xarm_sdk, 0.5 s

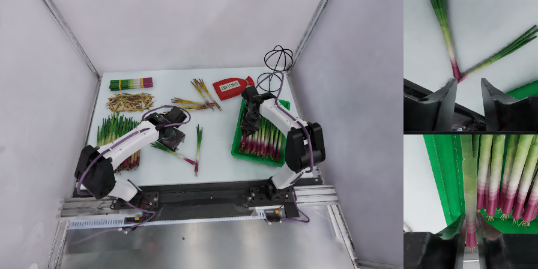R 275 -207 90, 14 2 -99, -29 -95 -6, 13. L 220 106 114, 26 0 -97, 79 -58 21, 34. Camera -169 13 963, 45 -1 -89, -5 -100 -1
right.set_servo_cartesian([275.5, -207.2, 90.0, -176.3, -7.3, -17.6])
right.set_gripper_position(127)
left.set_servo_cartesian([220.5, 106.4, 114.3, 167.7, -8.3, 55.5])
left.set_gripper_position(333)

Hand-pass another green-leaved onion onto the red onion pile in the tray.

right.set_servo_cartesian([275.2, -216.2, 61.7, -180.3, -6.5, -17.9])
right.set_gripper_position(106)
left.set_servo_cartesian([202.4, 129.4, 78.2, 179.7, -10.1, 60.2])
left.set_gripper_position(332)
